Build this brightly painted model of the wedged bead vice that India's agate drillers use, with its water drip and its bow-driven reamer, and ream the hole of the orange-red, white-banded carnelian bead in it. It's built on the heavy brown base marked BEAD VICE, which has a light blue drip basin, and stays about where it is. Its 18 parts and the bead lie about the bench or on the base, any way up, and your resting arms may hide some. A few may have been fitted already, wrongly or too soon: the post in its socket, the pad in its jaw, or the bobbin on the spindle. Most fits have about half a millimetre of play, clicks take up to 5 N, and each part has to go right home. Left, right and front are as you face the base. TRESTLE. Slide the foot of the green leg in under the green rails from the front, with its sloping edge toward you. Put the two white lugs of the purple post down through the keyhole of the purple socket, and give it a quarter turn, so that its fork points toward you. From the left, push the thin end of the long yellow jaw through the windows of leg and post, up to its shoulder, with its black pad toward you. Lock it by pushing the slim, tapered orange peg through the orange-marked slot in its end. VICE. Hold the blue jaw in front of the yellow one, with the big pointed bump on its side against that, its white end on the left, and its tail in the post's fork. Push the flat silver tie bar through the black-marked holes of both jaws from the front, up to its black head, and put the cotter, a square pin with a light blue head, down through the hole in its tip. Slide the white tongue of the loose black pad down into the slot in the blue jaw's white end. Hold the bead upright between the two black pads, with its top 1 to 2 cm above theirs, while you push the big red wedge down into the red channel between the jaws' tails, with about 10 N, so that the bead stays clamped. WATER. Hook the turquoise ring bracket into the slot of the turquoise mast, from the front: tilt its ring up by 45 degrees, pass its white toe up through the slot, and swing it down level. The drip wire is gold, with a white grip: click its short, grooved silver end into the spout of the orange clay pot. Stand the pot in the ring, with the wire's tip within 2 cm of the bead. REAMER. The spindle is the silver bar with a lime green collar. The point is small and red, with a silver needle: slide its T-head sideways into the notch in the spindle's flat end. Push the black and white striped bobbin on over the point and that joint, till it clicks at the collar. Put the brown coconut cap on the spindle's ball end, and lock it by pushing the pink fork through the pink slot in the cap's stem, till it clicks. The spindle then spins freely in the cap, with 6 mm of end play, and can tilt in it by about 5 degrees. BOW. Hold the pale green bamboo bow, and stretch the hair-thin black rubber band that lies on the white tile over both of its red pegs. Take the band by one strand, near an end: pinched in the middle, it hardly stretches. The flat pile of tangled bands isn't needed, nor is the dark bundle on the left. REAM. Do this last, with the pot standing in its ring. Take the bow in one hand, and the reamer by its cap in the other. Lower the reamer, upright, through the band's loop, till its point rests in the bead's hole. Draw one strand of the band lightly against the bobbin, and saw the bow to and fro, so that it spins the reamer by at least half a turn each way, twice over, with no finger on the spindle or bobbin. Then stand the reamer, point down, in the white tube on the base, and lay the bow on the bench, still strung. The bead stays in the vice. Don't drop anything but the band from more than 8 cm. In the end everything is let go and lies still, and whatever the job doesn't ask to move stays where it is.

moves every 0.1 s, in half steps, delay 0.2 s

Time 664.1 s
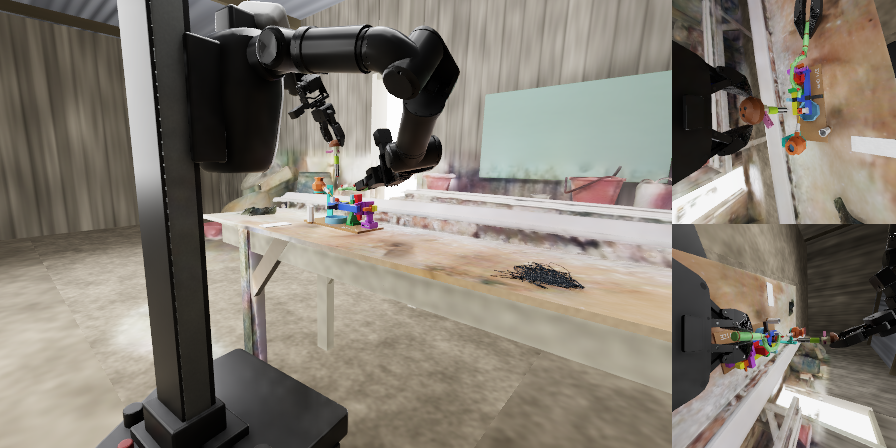C510 R520523550463533587591494541015e536456421 L501484602540587529442500581054e395421603

R482504522501512504490
R478504522501510504490
R480504524503510504490
R480504524503512504490
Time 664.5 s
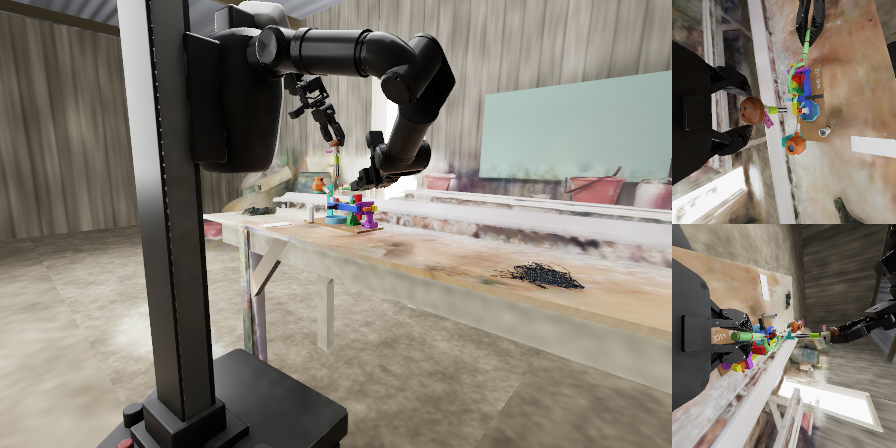C510 R517523554470532590594495533015e535459421 L501484602540587529442500581054e395421603

R478504524502512502490
R478504522502510502490
R478504522501508504490
R478504524501508504490
